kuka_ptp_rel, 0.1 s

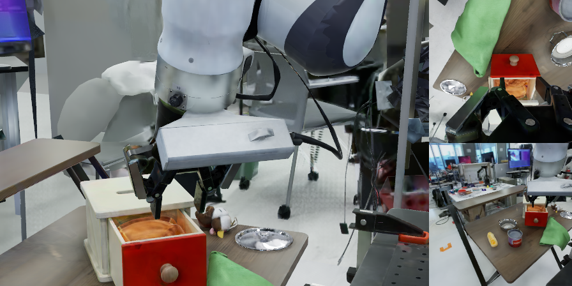R joints 6 21 7 -132 -65 153 114, 536 101 158, 30 -30 -91, 69 72 -2, 52. Camera 166 755 427, 43 -87 -25, -90 -44 0

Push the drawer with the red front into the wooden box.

PTP_REL {A1 0.56, A2 1.92, A3 -0.88, A4 1.00, A5 -2.18, A6 0.63, A7 2.28}
GRIP(52.1)
